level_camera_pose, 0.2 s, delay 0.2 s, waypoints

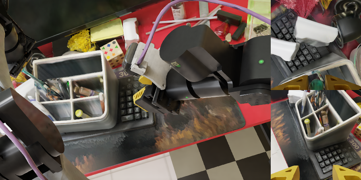R -117 487 283, -82 50 28, 32 -2 95, 29. L -434 516 407, -40 90 17, 45 3 89, 12. Camera 735, -22 84 49, 97 26 0
R471622321418550528532498595029 L391629352460590517545503589012

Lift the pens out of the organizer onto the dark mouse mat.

R471619321415545528531498595028 L393612348449583522545505589000
